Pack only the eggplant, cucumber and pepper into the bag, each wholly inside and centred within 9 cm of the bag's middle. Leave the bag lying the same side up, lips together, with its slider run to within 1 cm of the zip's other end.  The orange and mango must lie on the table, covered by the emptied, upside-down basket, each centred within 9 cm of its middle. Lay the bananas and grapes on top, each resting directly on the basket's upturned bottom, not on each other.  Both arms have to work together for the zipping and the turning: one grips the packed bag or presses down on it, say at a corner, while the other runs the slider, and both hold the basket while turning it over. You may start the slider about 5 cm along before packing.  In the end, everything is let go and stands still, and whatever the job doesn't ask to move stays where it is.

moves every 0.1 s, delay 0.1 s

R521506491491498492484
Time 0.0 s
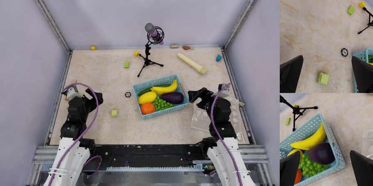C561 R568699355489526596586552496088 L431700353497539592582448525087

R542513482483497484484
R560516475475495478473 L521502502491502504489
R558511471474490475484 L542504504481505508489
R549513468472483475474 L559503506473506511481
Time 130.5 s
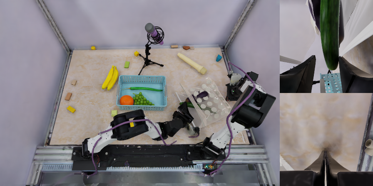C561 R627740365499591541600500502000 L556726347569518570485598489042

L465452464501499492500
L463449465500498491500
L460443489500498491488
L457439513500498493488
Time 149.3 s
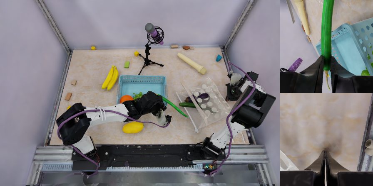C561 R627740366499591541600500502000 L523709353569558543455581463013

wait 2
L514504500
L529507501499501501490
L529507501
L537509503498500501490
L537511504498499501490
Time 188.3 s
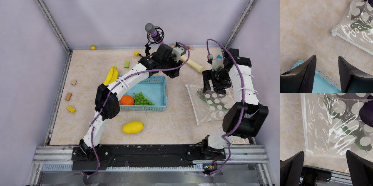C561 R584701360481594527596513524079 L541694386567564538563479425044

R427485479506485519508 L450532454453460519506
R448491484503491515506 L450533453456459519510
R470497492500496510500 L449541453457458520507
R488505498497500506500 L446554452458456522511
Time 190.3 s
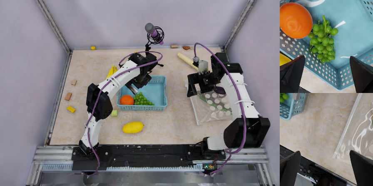C561 R565697354462588528589527537087 L490710368477595521568500573080

L493504484493501505500
L494504490494501504500
L496503494496500502500
L498503497497500501500
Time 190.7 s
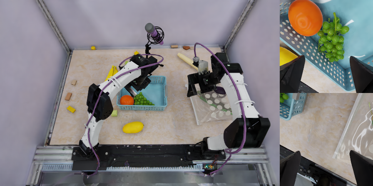C561 R565697354462588528589527537087 L488710364472595517568507573080

L501503499
L502503501
L502503501
L502503502
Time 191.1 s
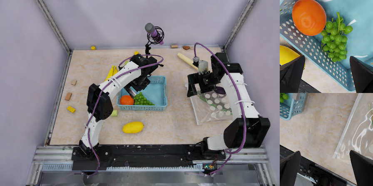C561 R565697354462588528589527537087 L487710363472595516568508572080

L502502502
L502501502
L502500502
L502499502
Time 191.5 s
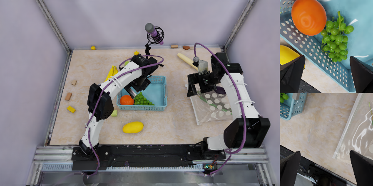C561 R565697354462588528589527537087 L488711363472595515568509572080

L501498503
L501499502
L501499502
hold
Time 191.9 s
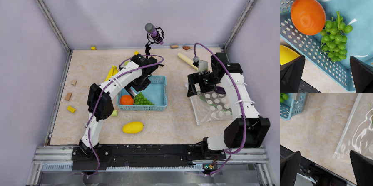C561 R565697354462588528589527537087 L488710363472595515568509572080

hold
L505513499494498498500
L509526498487496495500
L512537496482494493500
L511543496479493492500
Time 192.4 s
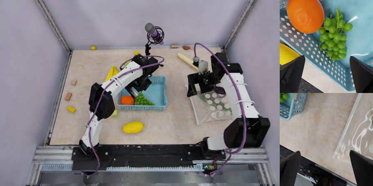C561 R565697354462588528589527537087 L490716363474596506567513573080

L508538497485495493500
L508531497492497494500
L506519497497500496500
L503518497
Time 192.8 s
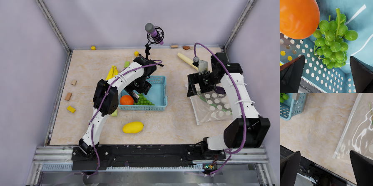C561 R565697354462588528589527537087 L492727362479597493564519575080

L502516499
L501517498
L500515497
L500511498
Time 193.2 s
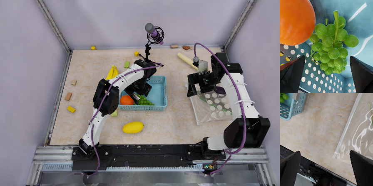C561 R565697354462588528589527537087 L492731363480598494564518575080

L499511498
L499511498
L499512496
L498514496
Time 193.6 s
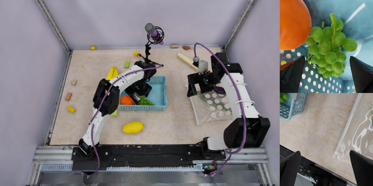C561 R565697354462588528589527537087 L493733363480598494564517575080

L498511496
L498508497
L498506496
L498505495
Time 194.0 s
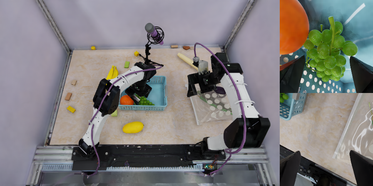C561 R565697354462588528589527537087 L493735363481598495564517575080

L498505495
L497505495
L497504496
L498503497
